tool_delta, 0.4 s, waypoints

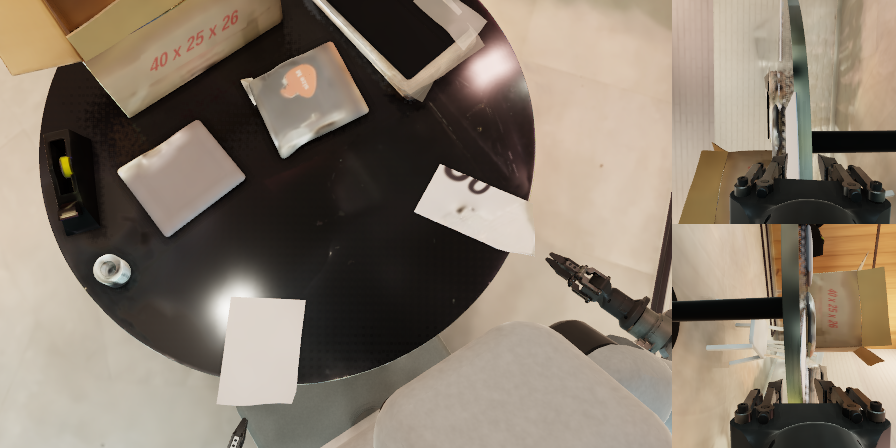R 437 1320 257, -77 12 63, -9 -99 8, 38. L -176 1319 -64, 32 13 94, -4 99 -12, 36. Camera 1321, 0 97 24, 100 0 0

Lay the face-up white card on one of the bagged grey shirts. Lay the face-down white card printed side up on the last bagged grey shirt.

R512506537501500499488 L483494533501502500489
